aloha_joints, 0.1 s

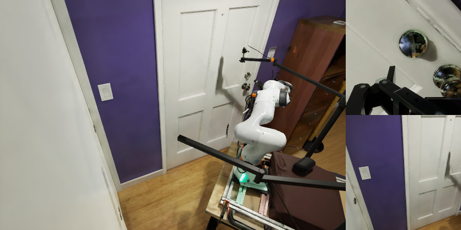R joints -84 67 -19 -62 126 99 100, 138 -875 240, 85 -52 9, -29 -61 -74, 88. Camera 50 852 1095, 38 -69 -62, -88 -48 0
[-1.472, 1.168, -0.324, -1.089, 2.204, 1.733, 1.751, 1.00]

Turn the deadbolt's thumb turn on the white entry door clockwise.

[-1.472, 1.168, -0.324, -1.095, 2.203, 1.731, 1.750, 1.00]
